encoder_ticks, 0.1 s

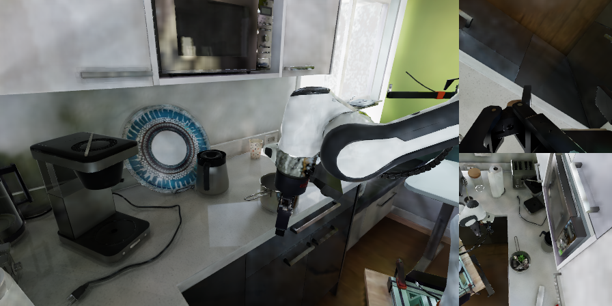R joints 1 -29 4 -144 -3 122 -1, 419 24 169, 11 -7 -99, -10 99 -8, 71. Camera 323 539 561, 40 -84 -36, -90 -43 0
2056,1717,2097,408,2019,3434,2033,71

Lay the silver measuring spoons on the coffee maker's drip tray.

2022,1759,2067,456,1975,3404,1993,71
